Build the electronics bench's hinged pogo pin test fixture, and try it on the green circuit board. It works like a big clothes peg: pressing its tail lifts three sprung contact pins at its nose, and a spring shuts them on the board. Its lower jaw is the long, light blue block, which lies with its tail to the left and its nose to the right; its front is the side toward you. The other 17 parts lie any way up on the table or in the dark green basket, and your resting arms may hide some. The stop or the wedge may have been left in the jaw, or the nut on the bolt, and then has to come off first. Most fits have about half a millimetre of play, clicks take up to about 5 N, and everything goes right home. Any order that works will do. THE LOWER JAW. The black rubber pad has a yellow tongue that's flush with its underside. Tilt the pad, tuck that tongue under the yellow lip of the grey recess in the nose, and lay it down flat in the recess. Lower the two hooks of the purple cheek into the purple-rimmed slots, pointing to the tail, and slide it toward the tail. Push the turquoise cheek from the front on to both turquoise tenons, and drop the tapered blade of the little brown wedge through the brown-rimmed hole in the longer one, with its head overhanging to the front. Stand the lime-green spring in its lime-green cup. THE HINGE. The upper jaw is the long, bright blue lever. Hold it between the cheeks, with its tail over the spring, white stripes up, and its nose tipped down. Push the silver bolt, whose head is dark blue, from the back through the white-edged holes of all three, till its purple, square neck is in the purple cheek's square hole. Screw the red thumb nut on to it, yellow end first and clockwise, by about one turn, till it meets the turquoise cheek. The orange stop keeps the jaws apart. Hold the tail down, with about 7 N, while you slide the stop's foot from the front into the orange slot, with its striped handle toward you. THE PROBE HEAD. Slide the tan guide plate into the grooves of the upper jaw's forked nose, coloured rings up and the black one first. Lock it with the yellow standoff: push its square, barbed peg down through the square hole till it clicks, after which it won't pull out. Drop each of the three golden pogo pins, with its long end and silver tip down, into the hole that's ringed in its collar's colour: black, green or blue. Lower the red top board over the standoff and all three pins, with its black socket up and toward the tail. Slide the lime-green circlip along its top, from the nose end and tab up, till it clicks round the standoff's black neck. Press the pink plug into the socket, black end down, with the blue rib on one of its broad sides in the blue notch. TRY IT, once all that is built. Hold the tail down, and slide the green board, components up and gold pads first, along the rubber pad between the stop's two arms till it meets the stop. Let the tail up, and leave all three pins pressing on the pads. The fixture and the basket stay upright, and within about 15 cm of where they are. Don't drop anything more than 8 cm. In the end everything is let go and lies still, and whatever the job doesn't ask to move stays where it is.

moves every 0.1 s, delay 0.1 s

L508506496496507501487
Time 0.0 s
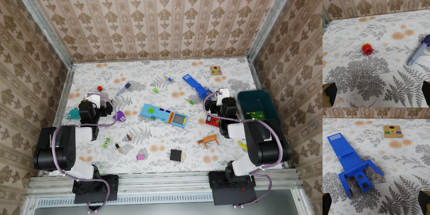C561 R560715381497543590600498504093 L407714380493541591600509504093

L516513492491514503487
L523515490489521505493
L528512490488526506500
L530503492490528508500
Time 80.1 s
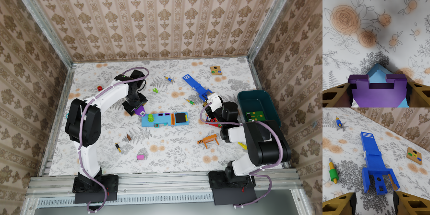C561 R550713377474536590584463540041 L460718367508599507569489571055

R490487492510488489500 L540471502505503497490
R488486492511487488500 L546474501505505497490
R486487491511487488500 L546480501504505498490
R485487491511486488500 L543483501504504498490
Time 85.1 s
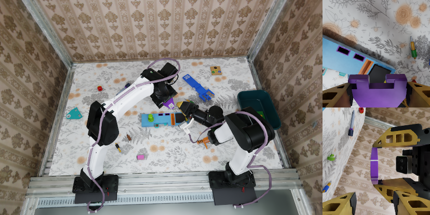C561 R507700364417505556479405478041 L496703370521596521577471557055

R493503509
R494502508
R493502508499501500500
R494503507
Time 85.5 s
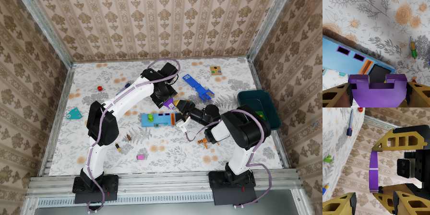C561 R504700366418504557479405477041 L496703370521596521577471557055

R495505506
R494504505
R494504505
R496505505
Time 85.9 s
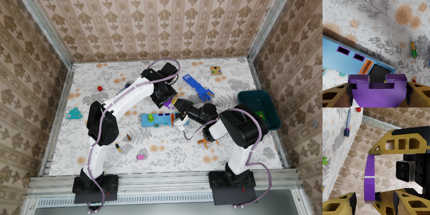C561 R501699367417503556480405475041 L496703370521596521577471557055

R497507505496501500500
R499508504496501499500
R500508503496501499500
R501507501496501499500
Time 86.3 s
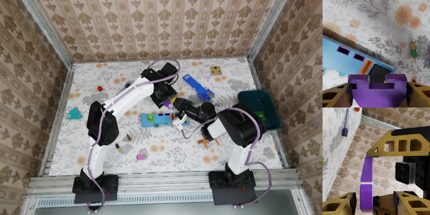C561 R500699368417503556480405475041 L496703370521596521577471557055

R501507501496501499500
R501507501496501499500
R501507501496501499500
R501507501496501500500
R501505501
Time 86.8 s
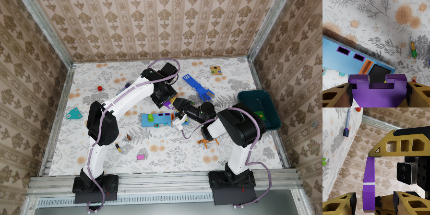C561 R500700368418504557479405477041 L496703370521596521577471557055

R500503500
hold
hold
hold
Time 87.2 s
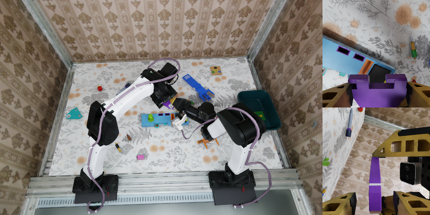C561 R500701368418505557479405478041 L496703370521596521577471557055

R500500500500500500460
R500500500500500500460
R500500500500500500482
R500500500500500500494
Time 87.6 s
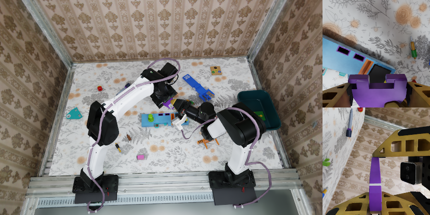C561 R500701368418505557479405479007 L496703370521596521577471557055

R500500500500500500494
R500500500501500500494
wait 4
L500500500500500500514
L500500500500500499512
L500500500500500499509
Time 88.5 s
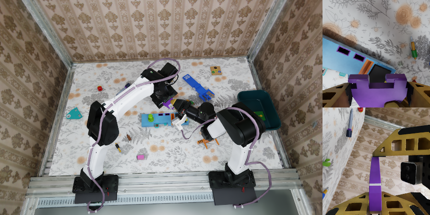C561 R500702369418506557479404480008 L496703370521596521577471557067

R500497499
R500496499
R500496499
R500496500
R501496500
R501496500 L496494496499500501500
R500496499 L493488492498500502500
R500497499 L491480490498500502500
R500497499 L491473490
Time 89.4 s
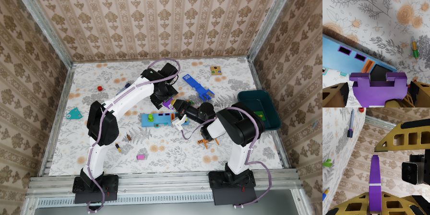C561 R500702368418506557479404479008 L495703369519596519578473557067

R501497500 L494466494501500500500
R501497500 L495463496503500498500
R500498500 L496469497
R500498499 L495478496
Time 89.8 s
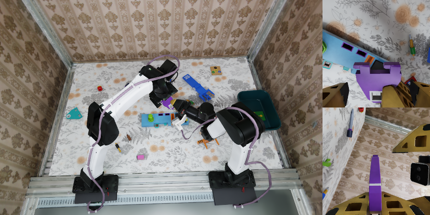C561 R500702368418505557479405479008 L495697369520596520577472557067

R501498500 L495480496
L496480497
L497480497
L497480498
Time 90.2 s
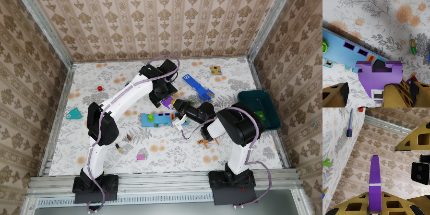C561 R500702368418505557479405479008 L494697369519596519578473557067

L497481498
L498485499
L499492499
hold
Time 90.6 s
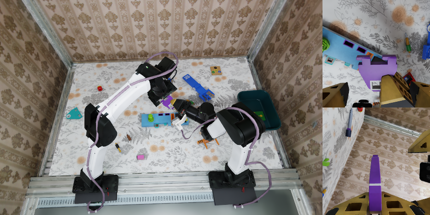C561 R500701368418505557479405478008 L494691368521595522577470556067

L500504500
L500504500
L501504501
L501504500
L501504500
L501504501
L501504501
L501504501
L501504501
L501504500
L500504501
L500504500
L500504500
L500504500
L500504500
L500496504505505500500
L501488509512511499500
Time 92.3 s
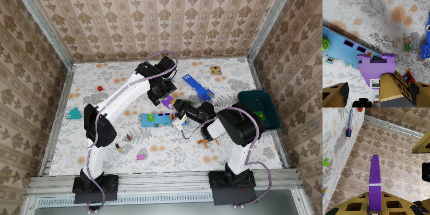C561 R500701368418505557479405478008 L493691368521595522577470556067

L495484507517516500500
L489475505521520499500
R504511500492503497493 L483466503525522498500
R509522500485507495493 L482463503527523497500
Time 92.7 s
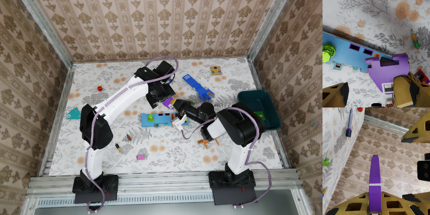C561 R500701368418505557479405478008 L490694365522595524587470540067

R511529498478510493493 L479470503526523498500
R512535498473513492493 L477478504525522499500
R510534495469514492493 L476483503525523500500
R508532492468515492493 L476484501525523499500
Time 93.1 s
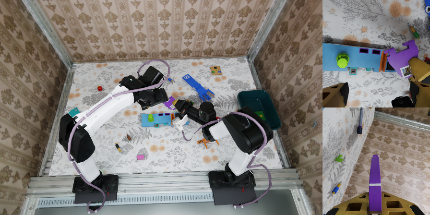C561 R503704368424519563472404495008 L481692360526591532593467515067

R507529491467516492493 L477484500525524499500
R506526492466517492493 L478484500525525498500
R504521495467517493493 L479486499525525498500
R503517495467518493493 L479489497525526498500
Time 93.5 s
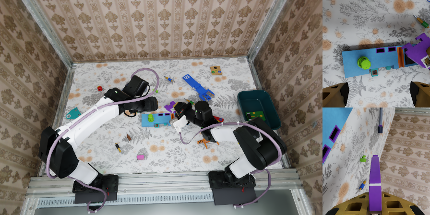C561 R503707365435540564467409523008 L470695356531587539595471491067

R502517493468517494493 L480490496525527498500
R502517491469516494493 L481490496525527498500
R502516491470516494493 L483489497525527498500
R501513491471515494493 L484490496525528498500
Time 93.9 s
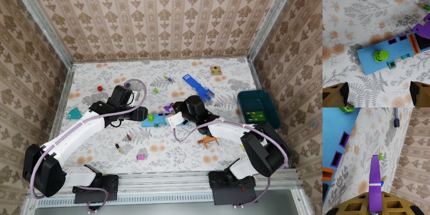C561 R502709365446559560467419549008 L460699351538582543591476466067

R499511491472515494493 L484490496525528498500
R499515490471515494493 L485491495525527498500
R499520489470515493493 L486491497524525499500
R499524489469515493493 L487491498524524500500
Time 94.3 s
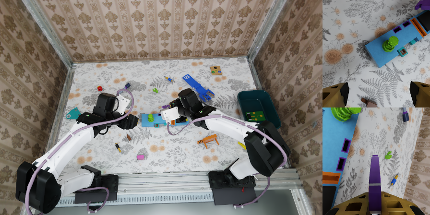C561 R500706365453570553473431567008 L451702347545577545582483446067

R498522490471514493493 L490490501522521500500
R497519492473513494493 L492489502521519500500
R498518491475512494493 L494488503519515500500
R498518491476511494493 L495488505517511500500
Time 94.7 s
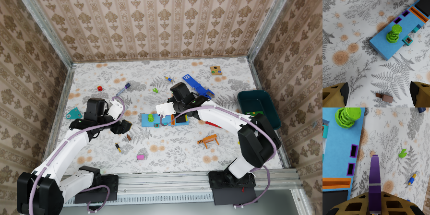C561 R497706366461581543479446582008 L445704346550573546574492433067

R498518491478509495493 L499487505514508499500
R496517492480508496493 L502486506512506498500
R497517491481507496493 L504486506511505498500
R498517490482506496493 L504486506510504497500
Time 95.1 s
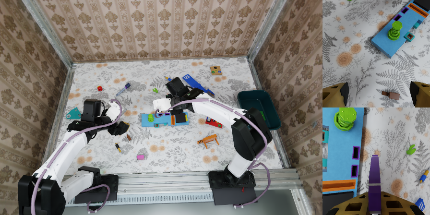C561 R496707367466587536485457589008 L444704346551572547571496429067

R499517489483506496493 L503486505509503497500
R500517488483505497493 L503486505509503497500
R500517488483505497493 L503488505507502498500
R500517489482505497493 L502492504505501498500
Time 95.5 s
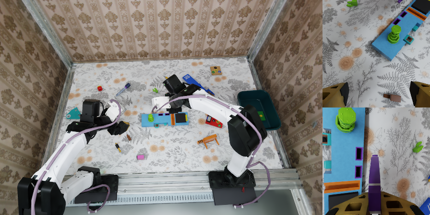C561 R496708366469590531489464593008 L445702347553569550569499428067

R497516493484505498493 L501497502
R495514497486505499493
R495516498489504499493
R495519500490504499493
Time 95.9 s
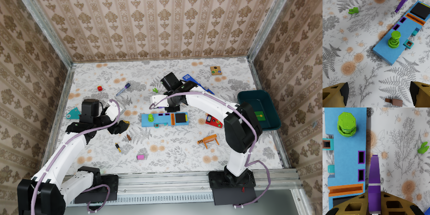C561 R494708367469591527492469595008 L445701347554567551569500427067

R498524496490503498493
R500526494490502498493
R501525493491502498493
R501523492491501498493
